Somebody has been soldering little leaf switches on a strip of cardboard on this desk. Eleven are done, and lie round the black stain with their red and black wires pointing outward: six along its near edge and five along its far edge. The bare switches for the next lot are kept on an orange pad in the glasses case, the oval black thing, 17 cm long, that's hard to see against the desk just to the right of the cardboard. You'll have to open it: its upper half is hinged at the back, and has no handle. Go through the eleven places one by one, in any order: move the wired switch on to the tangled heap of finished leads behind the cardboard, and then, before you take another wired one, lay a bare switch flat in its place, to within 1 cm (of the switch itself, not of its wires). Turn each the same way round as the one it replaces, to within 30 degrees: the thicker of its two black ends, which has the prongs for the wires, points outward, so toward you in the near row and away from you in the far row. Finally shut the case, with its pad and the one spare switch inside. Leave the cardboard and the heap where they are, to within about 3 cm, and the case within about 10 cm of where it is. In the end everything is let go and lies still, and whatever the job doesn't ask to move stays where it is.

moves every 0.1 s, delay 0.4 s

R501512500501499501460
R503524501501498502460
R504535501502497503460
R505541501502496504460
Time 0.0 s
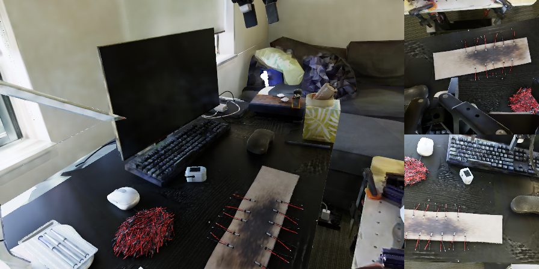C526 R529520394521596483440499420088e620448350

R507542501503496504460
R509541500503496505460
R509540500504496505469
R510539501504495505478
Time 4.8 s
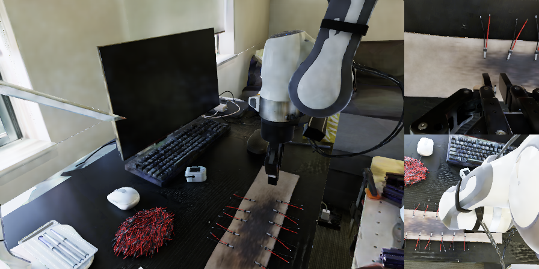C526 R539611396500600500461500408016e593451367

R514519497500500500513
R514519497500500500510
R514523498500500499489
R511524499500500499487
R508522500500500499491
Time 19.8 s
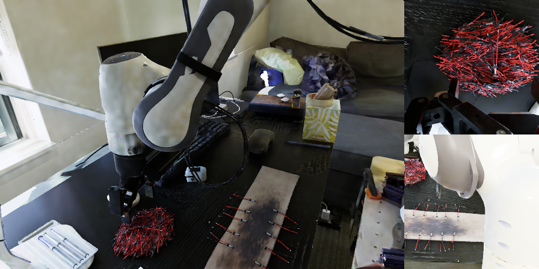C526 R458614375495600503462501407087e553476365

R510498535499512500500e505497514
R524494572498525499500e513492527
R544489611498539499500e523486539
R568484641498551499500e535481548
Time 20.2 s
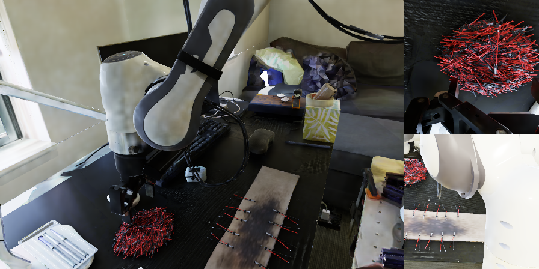C526 R458614376495600503462501407087e554475366

R557486606499539499500e529484535
R575485608498545499500e536481533
R594484607498553499500e543480530
R574488576498542499500e533484520
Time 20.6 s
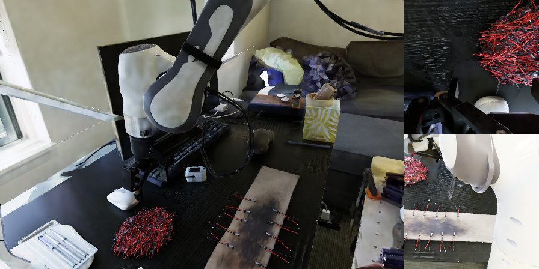C526 R468612403497600503435500424087e558473374

R594486584498547500500e541482521
R607485581498552500500e546481518
R582488557498541500500e535486511
R592487555498542500500e538485509
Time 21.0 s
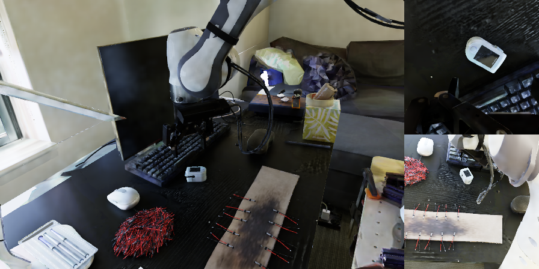C526 R493609439499600503407500462087e569468386

R590487544498542500500e536486505
R586488537498540500500e534487503
R567490526499531500500e526490500
R537493512500519500500e515493498
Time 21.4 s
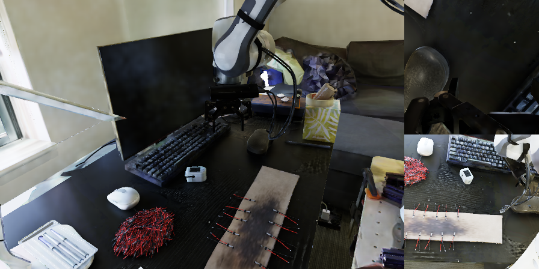C526 R522605461500600501400500506087e581464393

R511496502500510501500
R497497497500505501500
R493498498
R494498499
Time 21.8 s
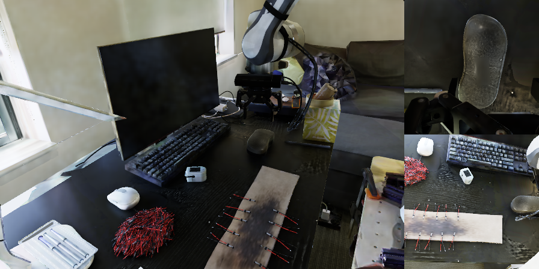C526 R546603472501600500408501538087e590461395

R495499501
R496499501
R497499501
R499499502
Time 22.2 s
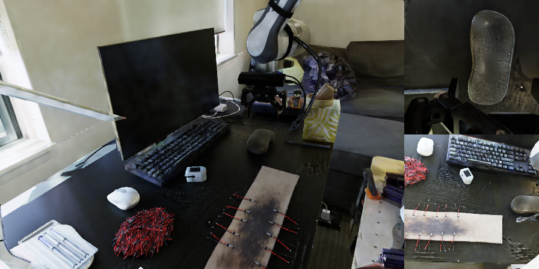C526 R547603470501600499409501541087e591460394

R500500503
R500500503
R501500503
R501500503
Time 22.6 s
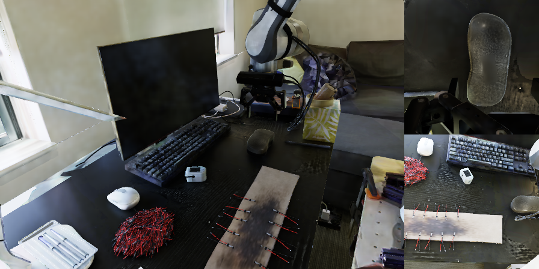C526 R546602470500600499409500542087e591460394

R500500502
hold
hold
hold
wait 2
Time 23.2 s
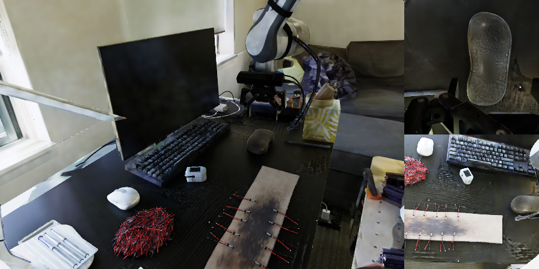C526 R546602470500600499410500543087e591461394

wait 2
R500511501501500501500
R500521501502500503500
R501531501502500505500
R502539499502499506500
R504540499502498506500
R503537499502498506500
R501530498502498505500
R499525498501498504500
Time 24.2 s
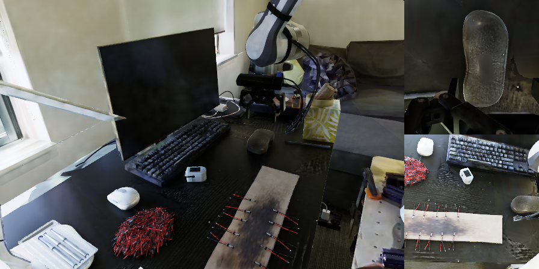C526 R545607471497600502410496544087e590462396

R498520497500498503500
R498516497
R498513498
R498512499
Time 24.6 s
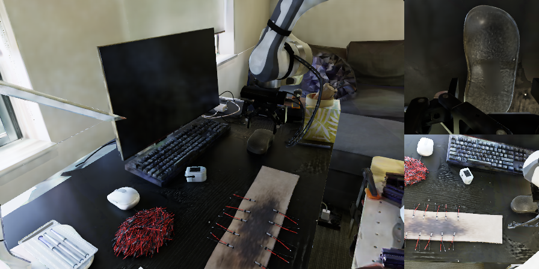C526 R546616472493600504410492544087e588466401

R497513500
R497513500
R496512500
R496511501
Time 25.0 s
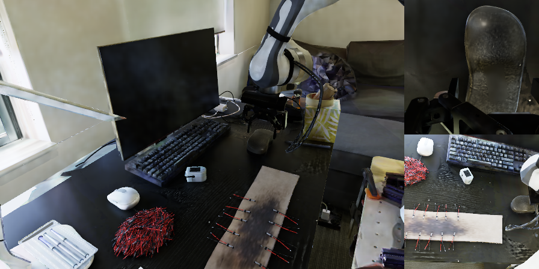C526 R546619471492600504411491544087e588468403

R496509501
R496507501
R496506501
R496506501
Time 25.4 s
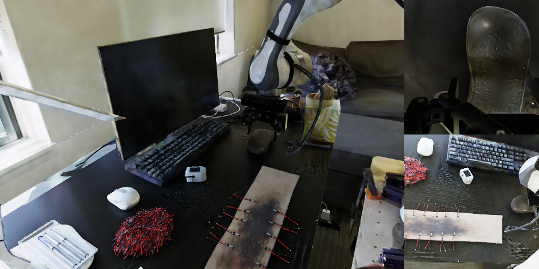C526 R546621471492600504411491544087e587469404

R496506501
R497505501500499501460
R499504501500499501460
R499502501500499500460
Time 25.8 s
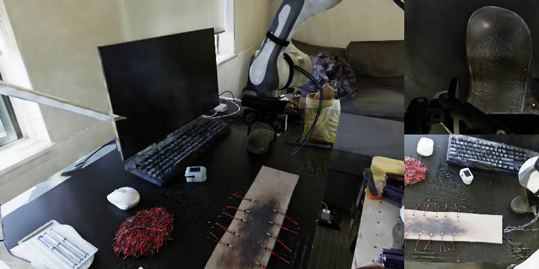C526 R546622471492600504410491543087e587469405

R500500500500500500460
R500499500500500500460
R500499500500500500460
R500499500500500500460
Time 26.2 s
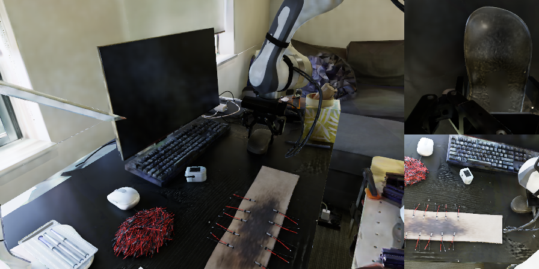C526 R545623471491599504410490542066e587470406

hold
hold
hold
hold
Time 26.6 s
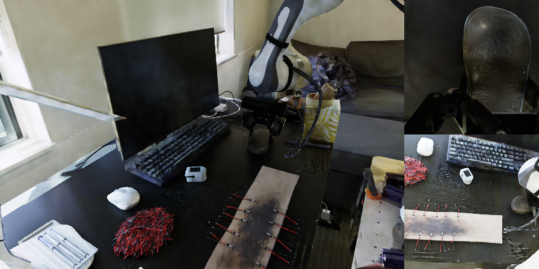C526 R545623471491599504410490542066e587470406

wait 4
R500499500499500498490
R500498500498500496490
R501497499497500492490
R501496499495500489490
R502495499494501485490
R502493500493501483490
R503493502492502481490
R503494503492502479490
R504496505493502478490
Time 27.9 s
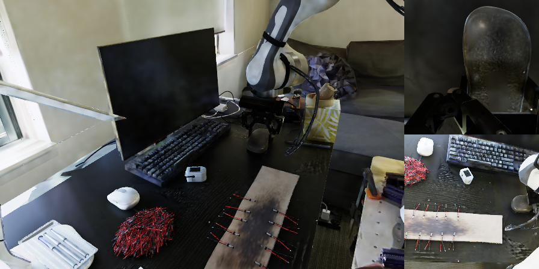C526 R545622471497600500409497541066e585470405

R504498506493502478490
R504499507494501478490
R505498508494501477490
R506499509497501482490
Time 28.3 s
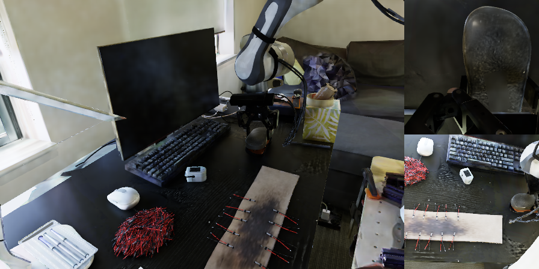C526 R544619470512599490410515540066e580472404

R506500509499502487490
R508501509501502491490
R510500508502502492490
R511499507502502493490
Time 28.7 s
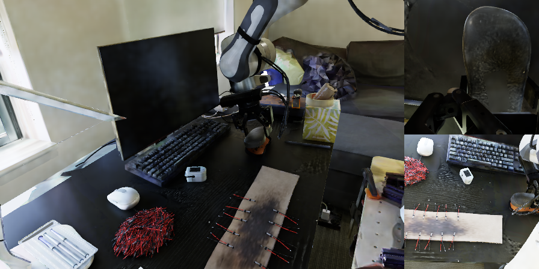C526 R543618469528594482413533537066e575477405

R510498505502501493490
R508498503502501495490
R504499502501501497490
hold
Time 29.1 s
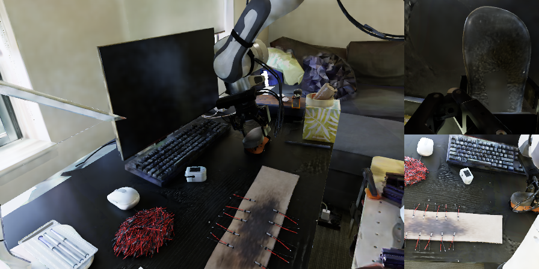C526 R543618471531593481415536538066e572480406

hold
hold
R500500500500499500521
R500500499500499500521
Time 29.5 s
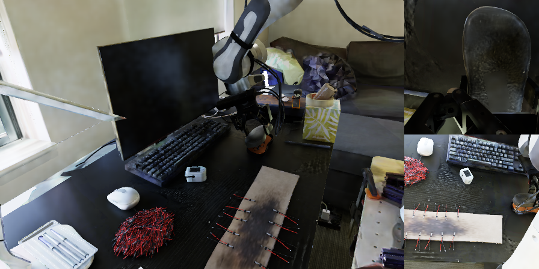C526 R545618472535592482417539539066e572480406

R500500499500500500521
R500500499500500500515
R500500499500500500506
hold
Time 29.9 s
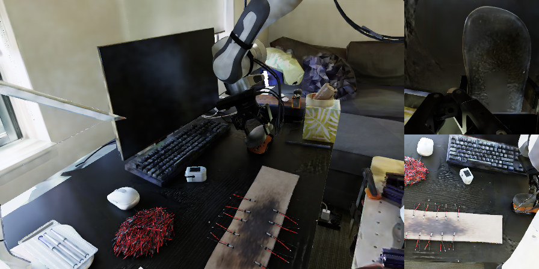C526 R545618472536592483417540539073e571480406

hold
hold
hold
hold
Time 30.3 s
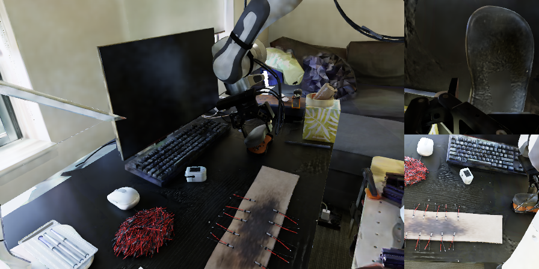C526 R545618472536592483417540539087e572480406

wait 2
R502502498502500505500
R503503498504500509500
R503503497507500515500
R504501495508500519500
R504498493508500522500
R502495491508499523500
R500494490508499523500
R499493490508499523500
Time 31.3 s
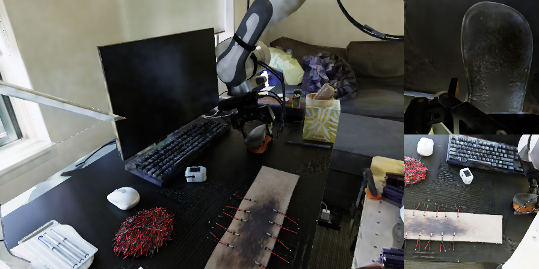C526 R545621473529595488414531541087e573478405

R498494491509499523500
R498494492509498522500
R499493494509498520492
R499492496508499517492
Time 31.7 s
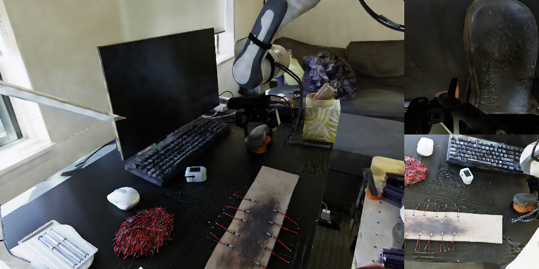C526 R545622473510599496411511543087e580474405

R499491498507499514494
R498490499506499511500
R499490499505499508500
R500490499504499505500
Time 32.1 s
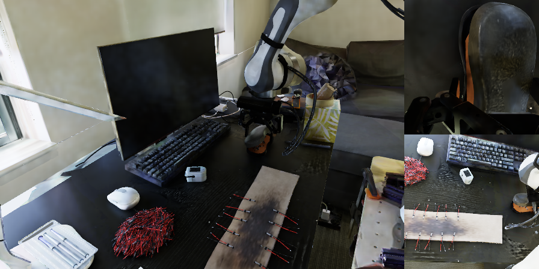C526 R544623472491600503410491543079e586471406

R501491499504499503500
R502491500503499503500
R502492499503499502500
R503492500503499502500
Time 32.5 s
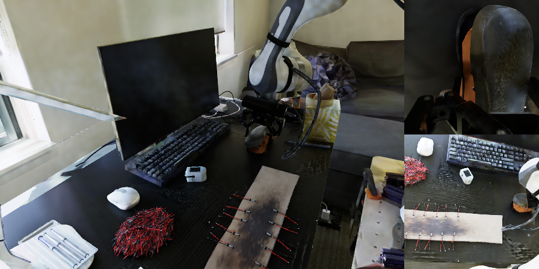C526 R543623472484598506411483543079e590471408

R503492499502500502500
R503494499
R502496499
hold
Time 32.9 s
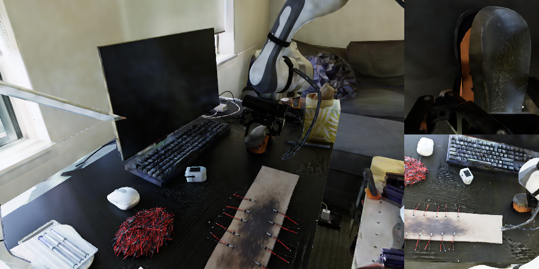C526 R543622473482598507411481542079e591470408

hold
R498501500
R498502501
R499502501
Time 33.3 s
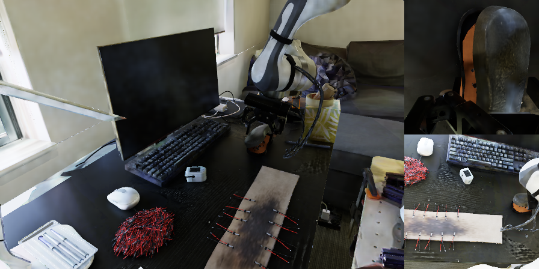C526 R544621472481598508412480542079e592469407

R499502501
R499502501
R499502501
R499502501
R499502501
R499502501500500500460
R499502501500500500460
R499502501500500500460
R499501501500500500460
R500502501500500499460
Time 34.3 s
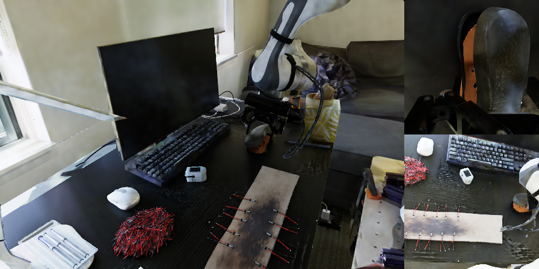C526 R544621472481598508412479542076e592469407

R500502501500500499460
R500502501500500499460
R500502501
R501502501
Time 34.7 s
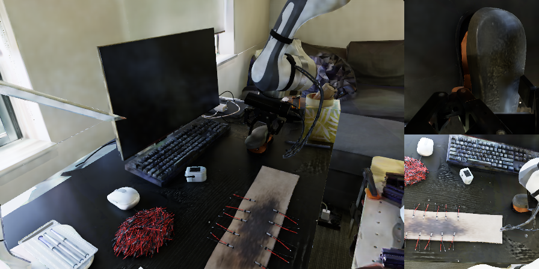C526 R543620472481598508412479542059e592469407

hold
hold
R501500500499500498490
R502499500498501496490
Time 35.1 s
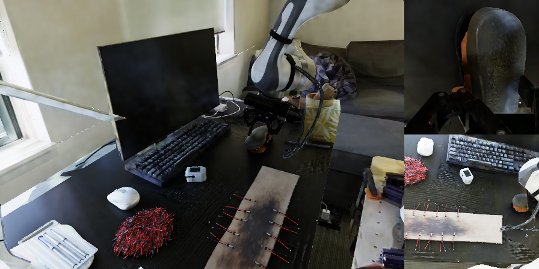C526 R543621472481598509411479541059e592469407

R502498500496501493490
R502496500494500490490
R502495500493500487490
R502493500492500484490
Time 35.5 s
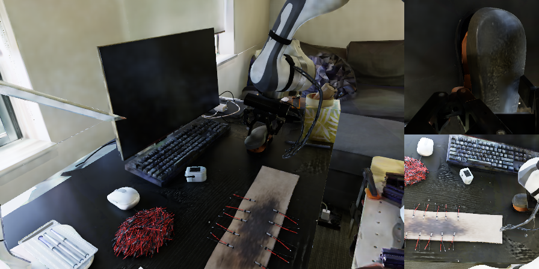C526 R543621472482598509411480541059e590469406

R502492500491500482490
R501491500491500481490
R500492501491500481490
R499494502491500481490
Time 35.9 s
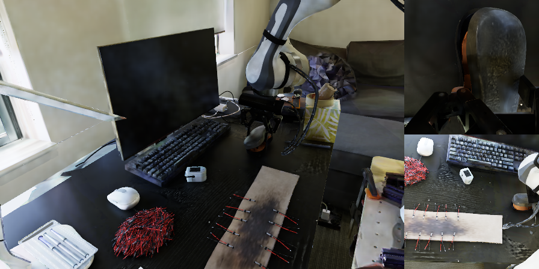C526 R543620472493600503410492542059e585470404

R498495503491501481490
R498495505491501481490
R498495506491500481490
R498495506492500481490
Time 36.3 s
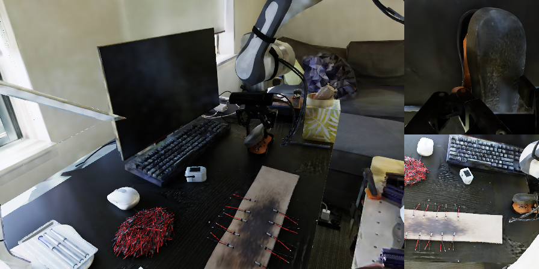C526 R543618472511599494410512542059e579472402

R498496506494500486490
R499497506497500491490
R501497505499500495490
R502496504499500497490
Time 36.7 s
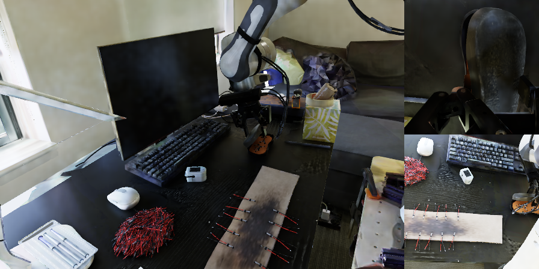C526 R542617472528595485414531540059e574477404

R504495503
R504495503
R503495502
R502496501
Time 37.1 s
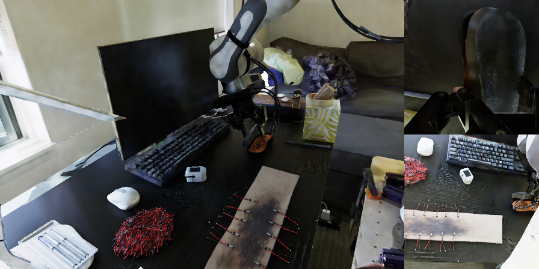C526 R541617472533593483416537539059e570481405

R501498500
R500499500
hold
R499499498
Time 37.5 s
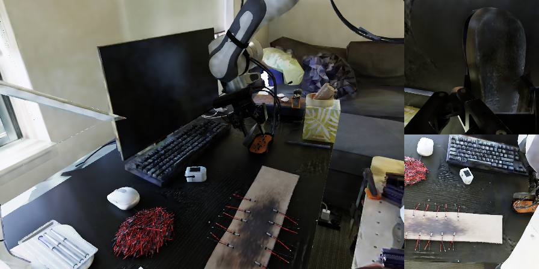C526 R542616473535592483417539539058e570481406

R498500498
R498500498
R498500498
R498500498
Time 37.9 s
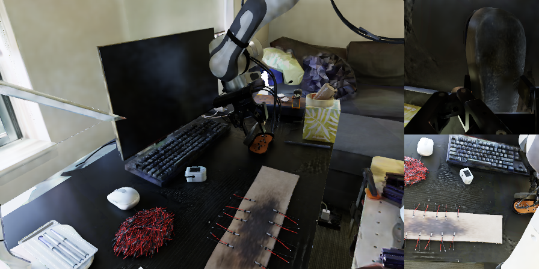C526 R542616474536592483417540539058e570481406

R499499498
hold
hold
hold
R500499499500500500522
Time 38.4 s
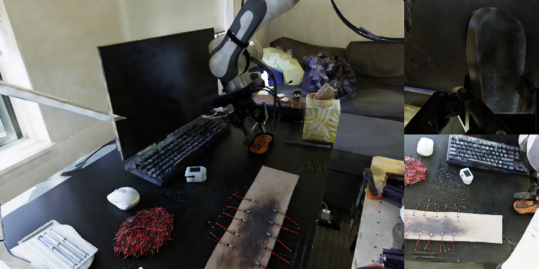C526 R542616473535592482417539539058e571481406

R500499499500500500522
R500499499500500500522
R500499500500500500515
R501499500500501500506
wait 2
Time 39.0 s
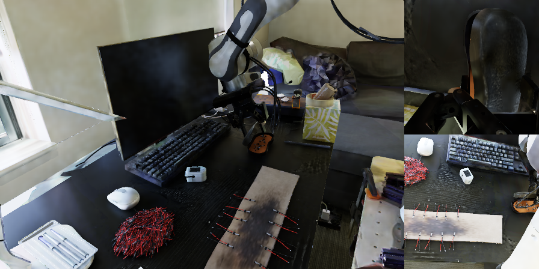C526 R542616473535592482417539538073e571481406

hold
hold
hold
hold
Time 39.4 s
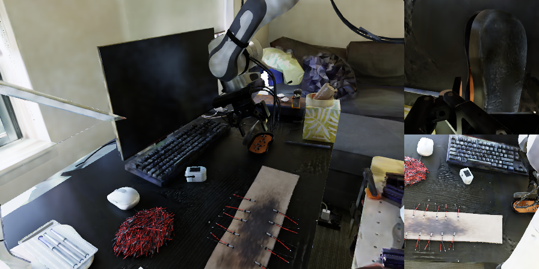C526 R542616473535592482417540539080e571481406

hold
R499498500504500507500
R499496500507500513500
R499494499510500520500
R501493495510499523500
R503491492510498525500
R503490490511498525500
R503489490511498525500
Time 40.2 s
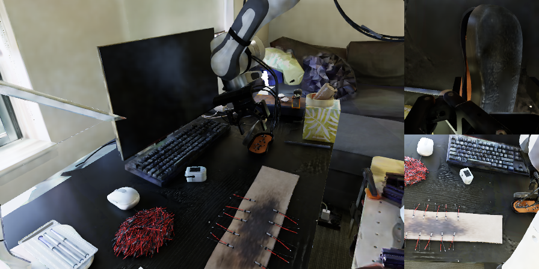C526 R541616475528595487415531542080e573478405

R503489490512498525500
R503489491512497525470
R505488492513497524470
R507488494513498523473
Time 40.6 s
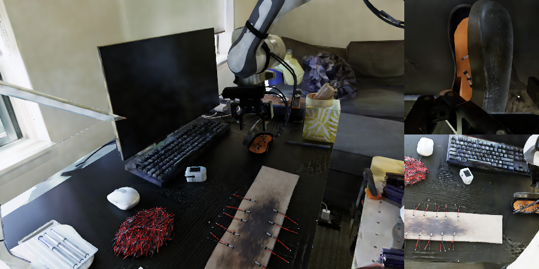C526 R540614476505600497411506545080e582471403

R509488496514498522483
R510491497511499514492
R511495499508499507500
R508500500506499502500
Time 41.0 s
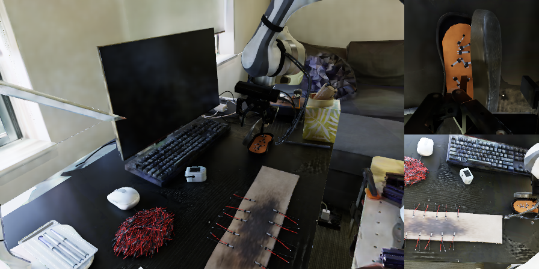C526 R538612474478597507413478544058e592466403

R503502499505499500500
R502503499504499500500
R503503500503499500500
R504504501
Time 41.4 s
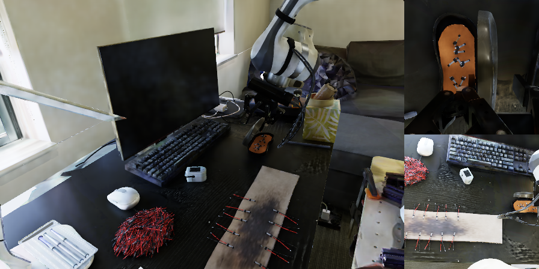C526 R540609474466593513416464542050e602465405

R504503502
R503502502
hold
hold
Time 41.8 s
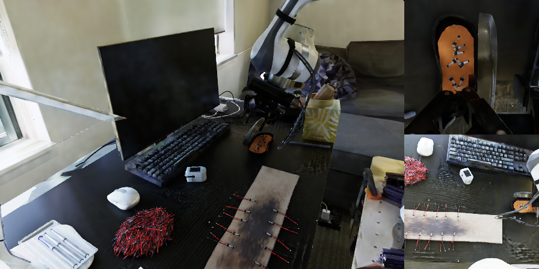C526 R539609473466593515416463540050e602465405

hold
hold
hold
R500499500500500500460
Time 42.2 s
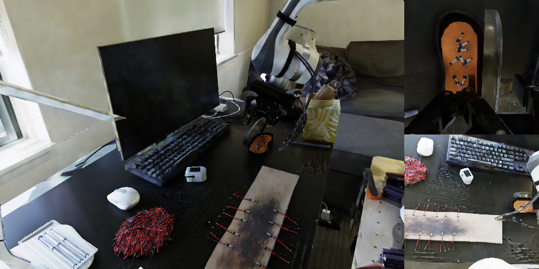C526 R541610474466593515416463539050e602465406

R500500500500500500460
R500500500500500500460
R500500500500500500462
R500499500500500500472
R500500500500500500478
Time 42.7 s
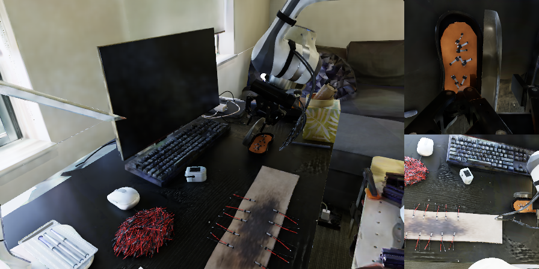C526 R540610474466593515416463539037e603465406

R501500500500500499478
R501500500500500499478
hold
hold
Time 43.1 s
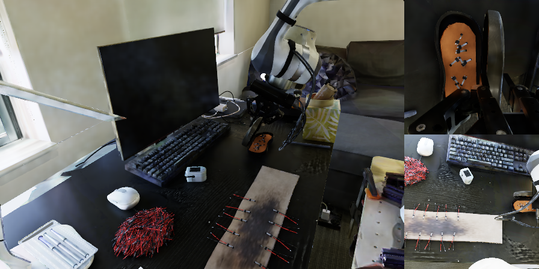C526 R540610474466593515416463539021e602465405

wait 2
R500499501499501497490
R498498502498501495490
R497497502496501492490
R495496502494500490490
R493494503492501487490
